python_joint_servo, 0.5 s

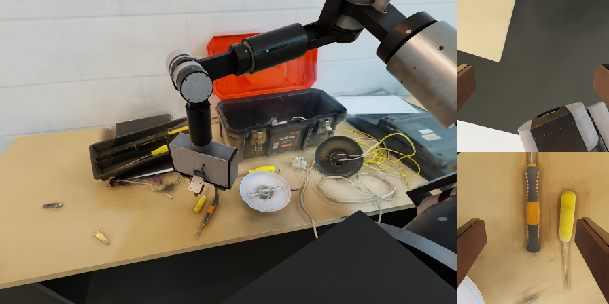R joints 21 85 -10 -92 111 81 -44, 436 -151 90, 0 0 -100, 80 60 0, 54. L joints -7 68 -55 -92 -105 148 9, 493 462 278, 0 1 -100, -100 0 0, 74. Torso joints 406. Base. Head -30 42. Camera 121 -30 539, 64 -37 -67, -50 -87 0
right.servo_j([0.363, 1.487, -0.182, -1.598, 1.931, 1.421, -0.766])
right.gripper.move(0.054)
left.servo_j([-0.124, 1.183, -0.961, -1.603, -1.833, 2.574, 0.149])
left.gripper.move(0.074)
torso.move(0.406)
base.move(0.000, 0.000, 0.000)
head.move(-0.523, 0.732)

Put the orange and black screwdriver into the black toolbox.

right.servo_j([0.341, 1.482, -0.199, -1.606, 1.907, 1.399, -0.765])
right.gripper.move(0.028)
head.move(-0.520, 0.731)
